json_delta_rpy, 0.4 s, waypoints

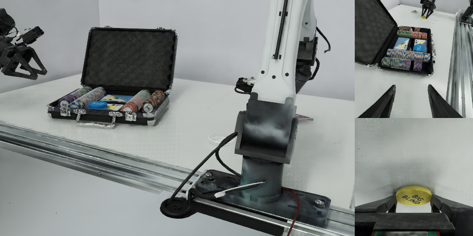R 340 -296 14, 21 50 -84, -92 39 0, 50. L 187 293 113, 34 -75 -57, -91 -42 0, 61. Camera -497 -514 318, 84 44 -32, 47 -88 1

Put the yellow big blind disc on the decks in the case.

{"right": {"position": {"x": -2.1, "y": 11.6, "z": 30.0}, "rotation": {"roll": 1.1, "pitch": -0.3, "yaw": 0.9}, "grip": 0.47}, "left": {"position": {"x": 0.0, "y": 0.0, "z": 0.1}, "rotation": {"roll": 0.0, "pitch": -0.2, "yaw": -0.1}, "grip": 0.65}}
